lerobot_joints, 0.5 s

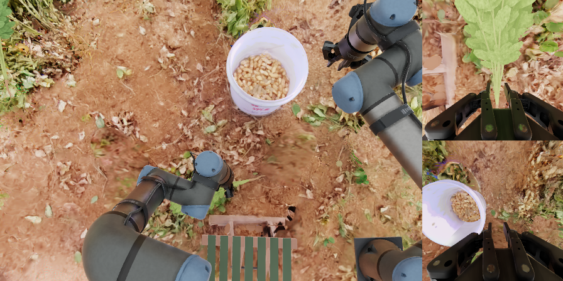R joints -60 -110 -79 -81 90 50, 614 -227 385, 0 0 -100, -36 -93 0, 27. L joints -113 -114 -135 -25 71 -124, 280 71 76, -19 -27 -95, 96 17 -23, 31. Camera 270 158 1304, 14 -2 -99, -3 -100 1
{"right_j1.pos": -60.5, "right_j2.pos": -109.9, "right_j3.pos": -79.1, "right_j4.pos": -80.8, "right_j5.pos": 90.3, "right_j6.pos": 50.1, "right_grip.pos": 30, "left_j1.pos": -112.6, "left_j2.pos": -114.0, "left_j3.pos": -135.2, "left_j4.pos": -25.1, "left_j5.pos": 71.3, "left_j6.pos": -124.4, "left_grip.pos": 36}

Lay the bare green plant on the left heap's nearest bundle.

{"right_j1.pos": -60.5, "right_j2.pos": -109.9, "right_j3.pos": -79.1, "right_j4.pos": -80.8, "right_j5.pos": 90.3, "right_j6.pos": 50.1, "right_grip.pos": 30, "left_j1.pos": -113.5, "left_j2.pos": -117.4, "left_j3.pos": -135.2, "left_j4.pos": -21.5, "left_j5.pos": 71.2, "left_j6.pos": -125.7, "left_grip.pos": 36}
